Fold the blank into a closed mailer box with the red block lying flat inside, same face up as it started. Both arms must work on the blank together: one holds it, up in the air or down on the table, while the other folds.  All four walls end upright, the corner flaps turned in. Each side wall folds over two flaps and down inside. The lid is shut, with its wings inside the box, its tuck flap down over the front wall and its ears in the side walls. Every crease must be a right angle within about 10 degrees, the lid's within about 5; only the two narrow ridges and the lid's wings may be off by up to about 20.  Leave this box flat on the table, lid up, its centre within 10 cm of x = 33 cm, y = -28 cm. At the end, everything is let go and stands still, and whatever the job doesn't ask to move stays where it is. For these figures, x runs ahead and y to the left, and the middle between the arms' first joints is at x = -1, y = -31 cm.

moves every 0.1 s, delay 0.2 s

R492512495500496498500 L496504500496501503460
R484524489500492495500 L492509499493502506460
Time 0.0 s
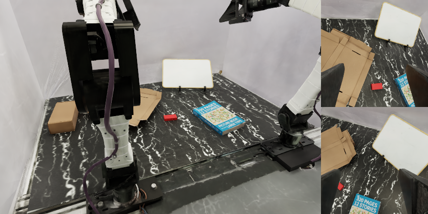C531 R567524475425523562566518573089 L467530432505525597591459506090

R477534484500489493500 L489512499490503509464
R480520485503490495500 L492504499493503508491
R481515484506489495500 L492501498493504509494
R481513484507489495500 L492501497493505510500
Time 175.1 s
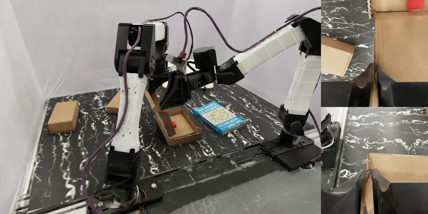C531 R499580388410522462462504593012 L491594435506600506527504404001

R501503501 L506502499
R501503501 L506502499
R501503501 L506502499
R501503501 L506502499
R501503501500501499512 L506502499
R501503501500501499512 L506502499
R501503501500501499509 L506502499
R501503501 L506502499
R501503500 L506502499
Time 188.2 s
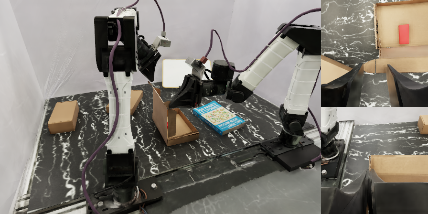C531 R507579390407495464464505593000 L492575438560577521528505404036

L478513509495487507500
L475515513495484509500
L478513513484469501500
L483512511474454493500
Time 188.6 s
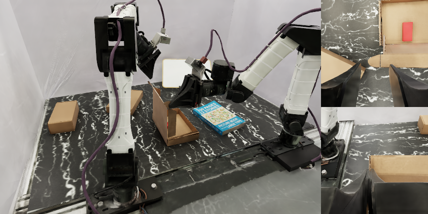C531 R507579390407495464464505593000 L490574439555580524532506405040

L488508509465441486500
L491505503460434481500
L494502498458430479500
L496501495457429478500
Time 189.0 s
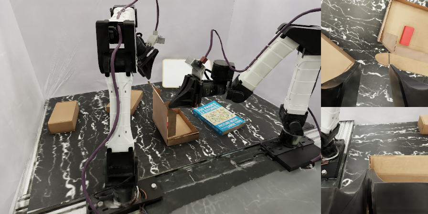C531 R507579390407495464464505593000 L486577443549583527564487424040

L501506497467447483500
L504510501479465489500
L506514503488481494500
L503514504493490497500
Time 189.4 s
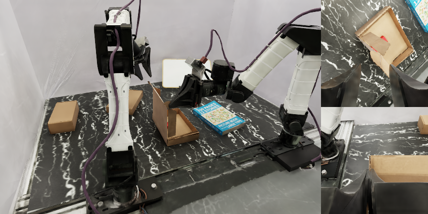C531 R507579390407495464464505593000 L485577442548584527588457479040

L502507506498494498500
L503505507501497499500
L503507506
L505508505
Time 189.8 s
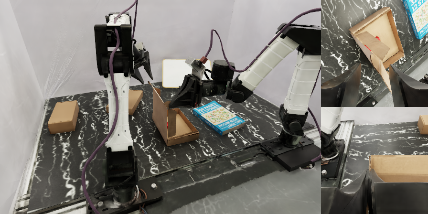C531 R507579390407495464464505593000 L486581442548584525588452493040

L505505506
L505504505
L504500505
L502498504
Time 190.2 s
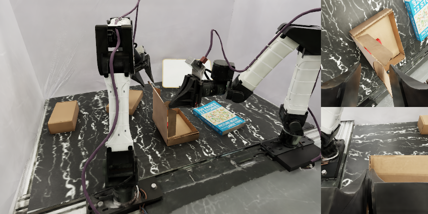C531 R507579390407495464464505593000 L487585443548584524587452494040

L502495503
L501495503
L501495502
L501495502
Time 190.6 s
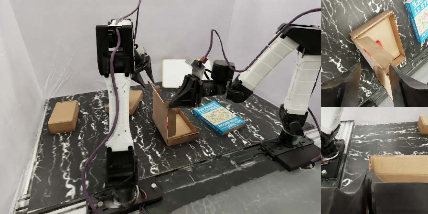C531 R507579390407495464464505593000 L488586443548584524587452494040

L501495501
L501495501
L501495500
L500495500
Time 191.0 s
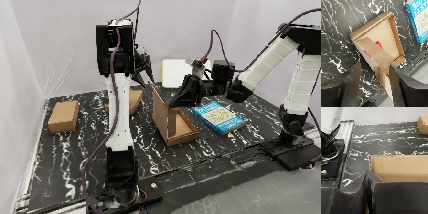C531 R507579390407495464464505593000 L488586444548584525587451494040

L500496499
hold
hold
hold
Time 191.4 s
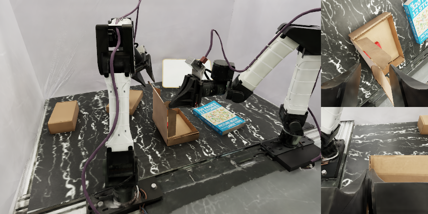C531 R507579390407495464464505593000 L488584444548584526587452494040

hold
hold
L503500500499500500480
L506499500499500500480
L506498500501501501475
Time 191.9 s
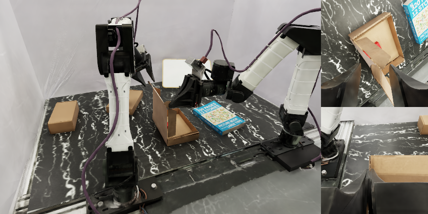C531 R507579390407495464464505593000 L488584444548584526587452494038

L505498500502503501488
L503498500505509502491
L502497500509514503500
L503497500512520504500
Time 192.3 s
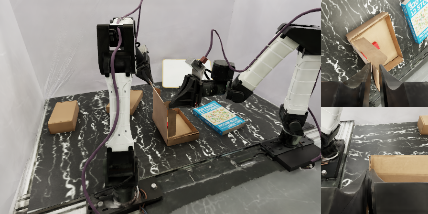C531 R507579390407495464464505593000 L490584444548584526587452493009

L505496499514523505500
L505495499515526505500
L505494498516527504500
L505495497516528504500
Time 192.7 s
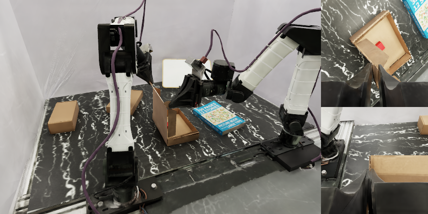C531 R507579390407495464464505593000 L490584443549583526587457476008

L506495496516528503500
L507495495515528503500
L509496494515528502500
L508498494515529502500
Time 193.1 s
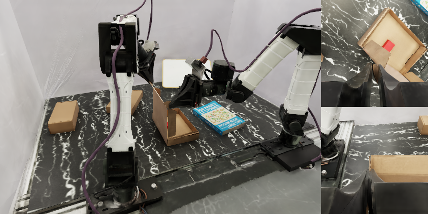C531 R507579390407495464464505593000 L491583443550583526581467451008

L508499493514529502500
L508498495515529502500
L509498495515529502500
L509498493514529502500
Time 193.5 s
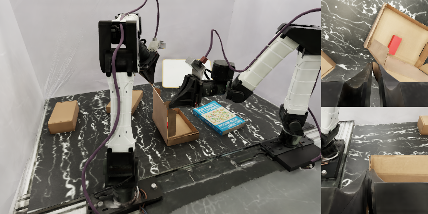C531 R507579390407495464464505593000 L492582442552582525568479429008

L509498493514529502500
L508498493513527501500
L507500492512525501500
L507500493509520500500
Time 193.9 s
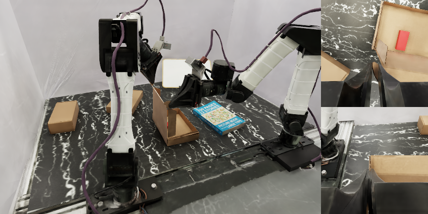C531 R507579390407495464464505593000 L493582441553582523549492413008

L506500494506516499500
L507499497504511498500
L506500497501508497500
L506501497500506497500
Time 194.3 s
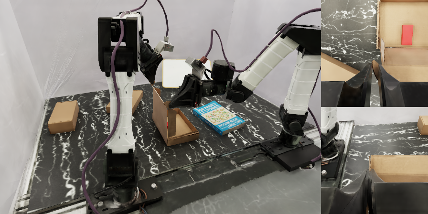C531 R507579390407495464464505593000 L493581440554581521534502406008

L506501497500505497500
L506500497499504497500
L505501497499503497500
L504501497498501497500
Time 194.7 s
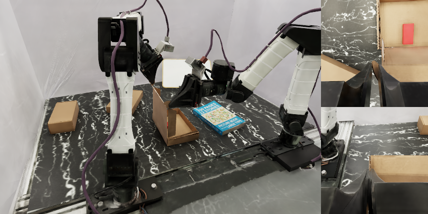C531 R507579390407495464464505593000 L493581440555581521530504405008

L503501498
L502502499
L500502500
L500502500
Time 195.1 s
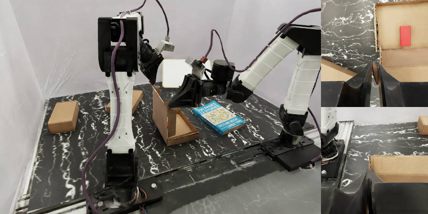C531 R507579390407495464464505593000 L495581439558579519528503404008

L499503501
L499502501
L499502501
L499502501
L499502501
L499502501
L499502501
R500500500500500500540 L499502501
R500500500500500500540 L499502501
R500500500500500500533 L499502501
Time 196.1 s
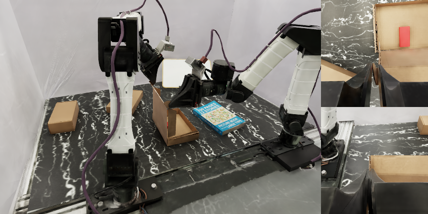C531 R507579390407495464464505593003 L495581439558579519528502404008

L499502501
hold
hold
hold
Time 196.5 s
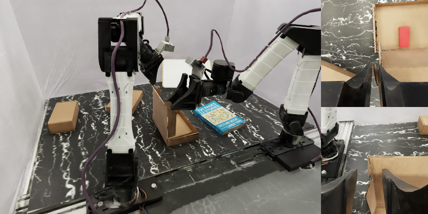C531 R507579390407495464464505593039 L495581439558579518529501404008

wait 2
R507504502502499499500 L499500501501500501493
R513508504504498499500 L499500501501500501493
R513520504505493495500 L499500501
R512532502506488492500 L499500501
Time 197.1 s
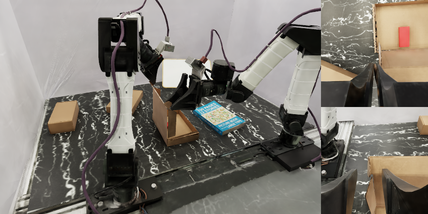C531 R507579391407495465464505593039 L495581439558579518529501404002

R510530497505488492500
R507537494504487489500
R505533493503486490500
R503529495503487491500
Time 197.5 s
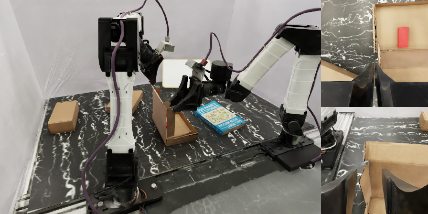C531 R509584393409500459459501591039 L495581439558579519529501404001

R503524497502490493500
R501520497501492493494
R499515498501493494494
R498512500501495495495
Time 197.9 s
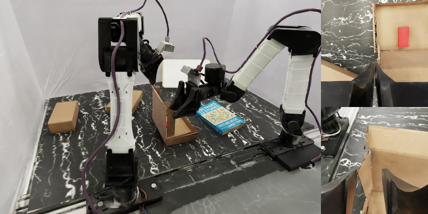C531 R508590393413506450450501587039 L495581439558580519529502404001

R500511503500497495495
R503512504499498495495 L501500498
R503511504499498495500 L501500498
R502510505499498496500 L501500497
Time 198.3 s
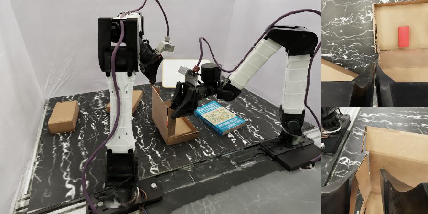C531 R507591393415507448447500585032 L494581439557580519529503404000

R501509505499498496500 L500500497
R502509503499498496500 L500500497
R502509501499498496500 L500500498
R503509500499498496500 L500500498
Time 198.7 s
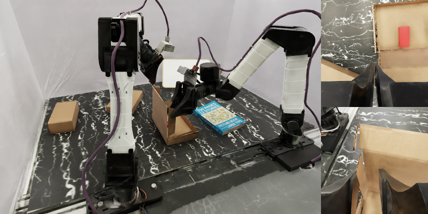C531 R506591396415508447447500585030 L495581439557579520529503404000

R503509499499498496500 L500500498
R503509500499499496500 L500500498
R504509499498499496500 L500500498
R503509499498499496500 L500500498
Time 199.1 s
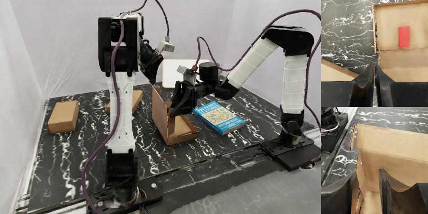C531 R506591396416508447447500585030 L495581439557579520529503404000

R503509499498499496500 L500500498
R503509499498499496500 L500500498
R503508499499499496500 L500500498
R503506499499499497500
R502504499
